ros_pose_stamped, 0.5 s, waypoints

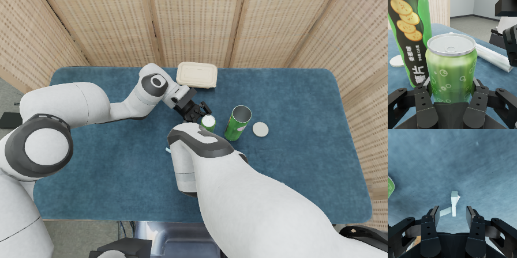R 414 37 79, 25 46 -85, -88 48 0, 42. L 539 -39 79, -51 -77 -38, -84 54 2, 53. Camera 224 -10 854, 37 3 -93, 9 -100 0
right_pose: {position: {x: 0.4136, y: 0.0366, z: 0.0789}, orientation: {x: -0.492, y: 0.827, z: 0.138, w: 0.235}}
right_gripper: {position: 0.0421}
left_pose: {position: {x: 0.5394, y: -0.0388, z: 0.0790}, orientation: {x: 0.403, y: -0.728, z: 0.257, w: 0.492}}
left_gripper: {position: 0.0532}

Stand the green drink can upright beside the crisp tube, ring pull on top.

right_pose: {position: {x: 0.4136, y: 0.0366, z: 0.0789}, orientation: {x: -0.492, y: 0.826, z: 0.139, w: 0.235}}
right_gripper: {position: 0.0420}
left_pose: {position: {x: 0.5434, y: -0.0405, z: 0.0786}, orientation: {x: 0.395, y: -0.730, z: 0.263, w: 0.491}}
left_gripper: {position: 0.0132}
